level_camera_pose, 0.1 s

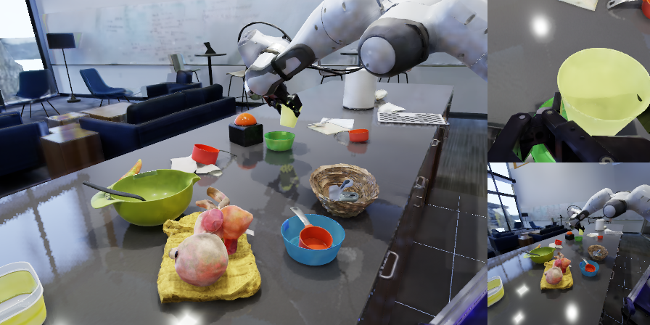R 161 267 1147, 45 78 44, 70 -1 -71, 70. Camera 399, -1 37 93, 100 4 0
R540567537545578544570499429070

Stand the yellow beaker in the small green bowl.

R537567536544571556579500439029
